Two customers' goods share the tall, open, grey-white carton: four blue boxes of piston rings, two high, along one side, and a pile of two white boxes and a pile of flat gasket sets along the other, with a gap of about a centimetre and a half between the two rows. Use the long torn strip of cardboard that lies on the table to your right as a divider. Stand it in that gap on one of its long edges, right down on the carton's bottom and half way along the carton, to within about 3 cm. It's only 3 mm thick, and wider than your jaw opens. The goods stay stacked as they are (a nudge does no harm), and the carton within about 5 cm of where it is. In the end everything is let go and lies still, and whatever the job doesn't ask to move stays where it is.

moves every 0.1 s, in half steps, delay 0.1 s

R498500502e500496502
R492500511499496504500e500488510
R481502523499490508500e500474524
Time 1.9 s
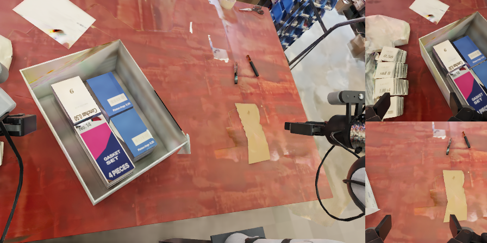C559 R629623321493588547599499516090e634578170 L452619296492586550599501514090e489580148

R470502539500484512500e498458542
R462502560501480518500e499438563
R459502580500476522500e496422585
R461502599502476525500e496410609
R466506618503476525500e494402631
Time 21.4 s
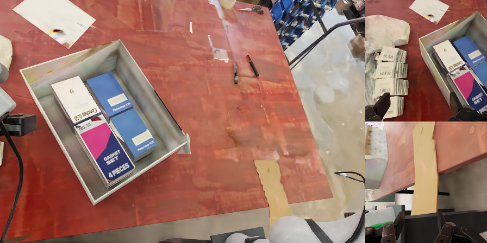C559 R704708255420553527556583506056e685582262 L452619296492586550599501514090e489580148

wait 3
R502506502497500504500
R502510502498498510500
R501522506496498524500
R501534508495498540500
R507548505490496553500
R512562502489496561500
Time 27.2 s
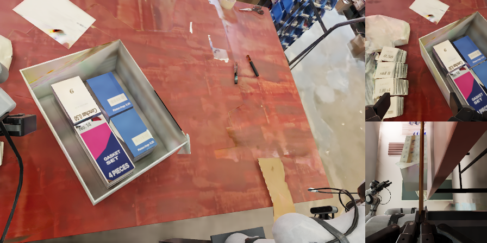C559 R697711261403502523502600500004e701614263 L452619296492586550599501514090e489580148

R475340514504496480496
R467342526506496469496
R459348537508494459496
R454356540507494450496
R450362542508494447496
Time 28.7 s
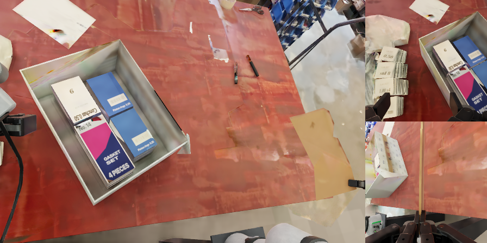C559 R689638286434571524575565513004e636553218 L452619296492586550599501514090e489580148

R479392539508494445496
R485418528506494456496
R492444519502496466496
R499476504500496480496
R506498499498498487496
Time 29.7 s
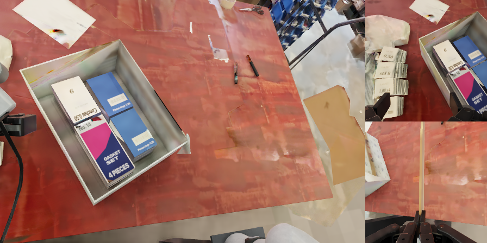C559 R685619294458587528591538517004e621557201 L452619296492586550599501514090e489580148

R503502496
hold
hold
hold
hold
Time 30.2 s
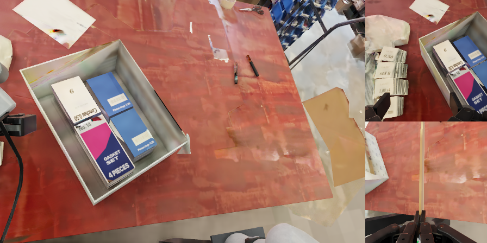C559 R686619294459587527591537517004e621557201 L452619296492586550599501514090e489580148

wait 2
R497500506498498498496e502500500
R490502519496496497496e508498501
R480506543493496495496e519496506
R465512569487494492496e531494510
R446518596482494488496e541490518
R425524618479494484496e552486528
R403526637477492481496e555484541
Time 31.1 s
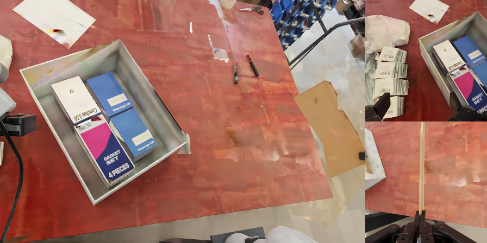C559 R678620305465591520593532520004e625557202 L452619296492586550599501514090e489580148

R379530648480490478496e559482554
R350530653482490474496e555480563
R319528652487488473496e550480572
R286524643493486472496e542480579
R255518627499486473496e531482583
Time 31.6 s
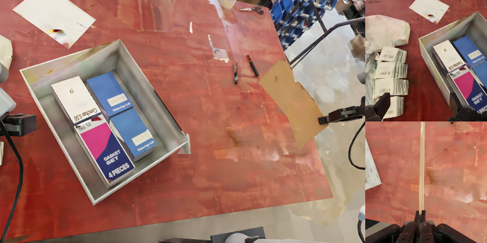C559 R647625333480597511595517527004e634555208 L452619296492586550599501514090e489580148

R228514606504484476496e520482587
R308508570503490484496e510486569
R294508549506488487496e499488569
R275508529510488490496e492490568
R225506504516484493496e483490570
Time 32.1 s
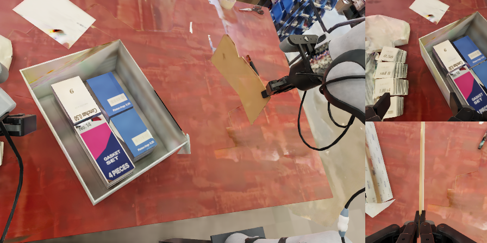C559 R605627344489598515593505537004e638553217 L452619296492586550599501514090e489580148

R285508497511488494496e481492558
R277510473511486496496e475492556
R279508453510486500496e470494553
R259508429511484504496e464494552
R253508403511484506496e460494550
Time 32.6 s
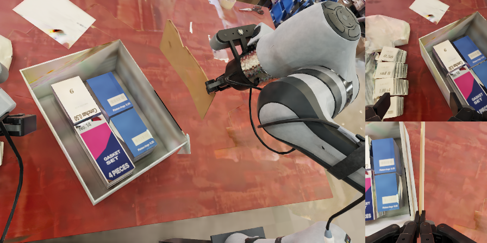C559 R553627335487596525586499550004e636552224 L452619296492586550599501514090e489580148

R280510394509486506496e457496543
R321512404505488507496e459496537
R369510427503492505496e462498530
R417510462e467498524
R456508494e472498521
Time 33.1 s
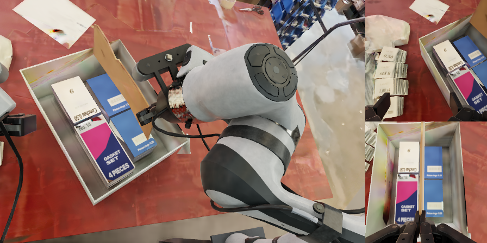C559 R519627313479593529580500560004e633551228 L452619296492586550599501514090e489580148

R479508512
R490508523
R492508521498506500496
R492510521498506500496
R492510521496506497496
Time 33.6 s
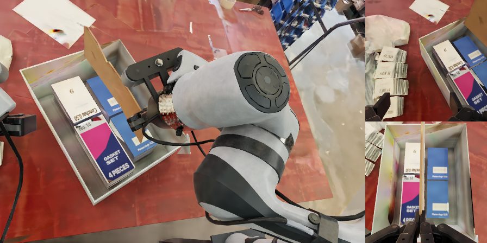C559 R517627312478593529580500560004e632551229 L452619296492586550599501514090e489580148

R494510519496504497496
R495506515
R498504510
hold
R505498495
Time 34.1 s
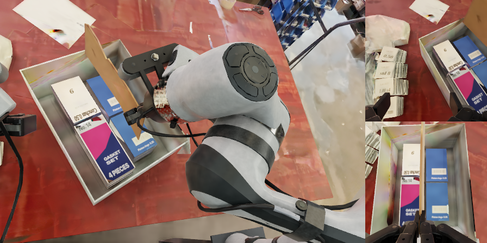C559 R516629316479594529581500559004e629551231 L452619296492586550599501514090e489580148

R506496491
R506496491
R505496493
R505496493
R503498492
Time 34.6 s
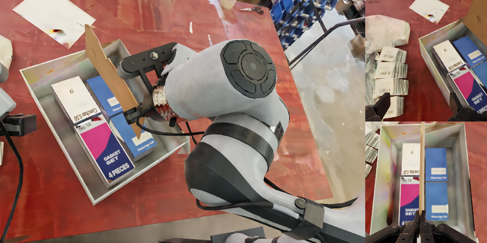C559 R516629315480594528581500558004e629551231 L452619296492586550599501514090e489580148

R503498492
R503498494
R505500497
R505502497
R504504499
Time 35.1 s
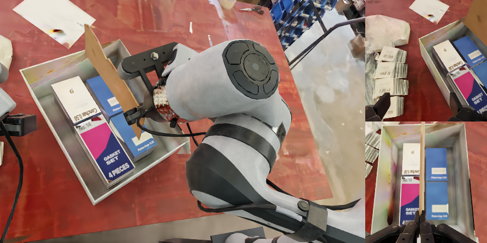C559 R516628315480594528581500559004e629551231 L452619296492586550599501514090e489580148

R502504498
R502504498
R502504498
hold
hold
hold
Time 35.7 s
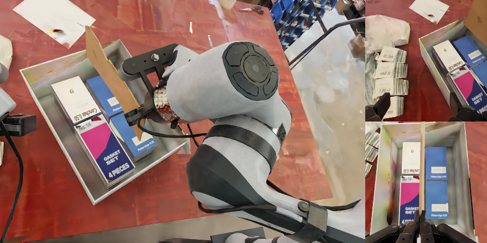C559 R517629314480594528581500559004e630551230 L452619296492586550599501514090e489580148

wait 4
R498508502
R498514502
R498536502
R497554504
R495572505
R495584507
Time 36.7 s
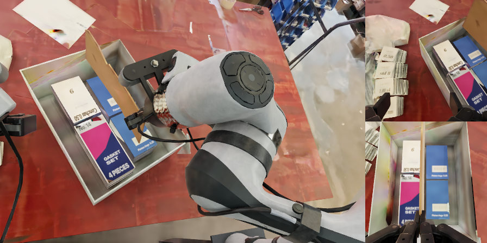C559 R517633314479594528581500559004e630551230 L452619296492586550599501514090e489580148

R494590511
R492592513
R491590515
R493580517
R493566517
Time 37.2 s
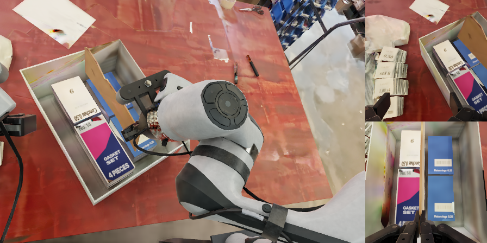C559 R517650313478594527580501560004e626551233 L452619296492586550599501514090e489580148

R495554517
R495544517
R495538517
R495532517
R495530517
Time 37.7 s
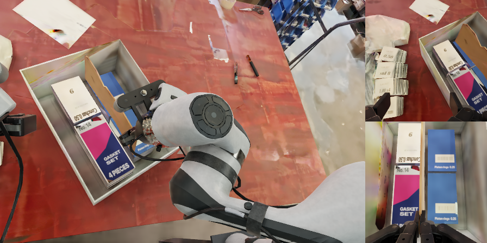C559 R517657313479594527580501560004e623552235 L452619296492586550599501514090e489580148

R495526517
R495526515
R495526515
R493526515
R495520515
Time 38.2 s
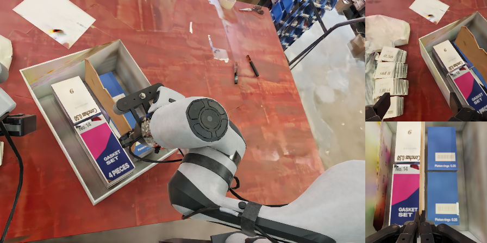C559 R517660313479594527580501560004e622552236 L452619296492586550599501514090e489580148

R495516515
R495512517
R495510515
R495510515
R494510513
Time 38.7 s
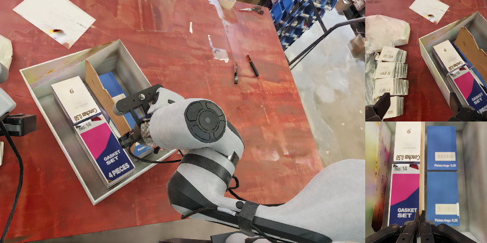C559 R517661314479594528581501559004e621552236 L452619296492586550599501514090e489580148

R494506511
R493502507
R493496505
R493494503
R496494501
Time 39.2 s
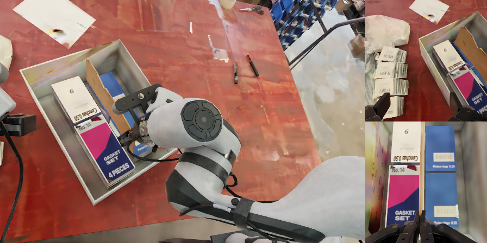C559 R516663315479594528581500559004e620552237 L452619296492586550599501514090e489580148

hold
hold
R503502496
R503502496
R504502499
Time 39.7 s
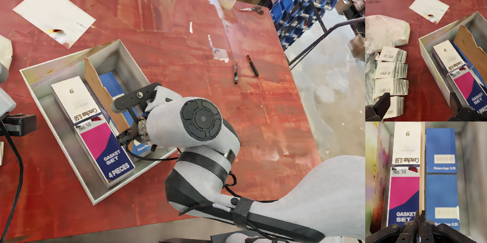C559 R516662315479594528581500559004e619552238 L452619296492586550599501514090e489580148

R504502499
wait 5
R500502498
R500506498
R500516498
R500526498
R500538498
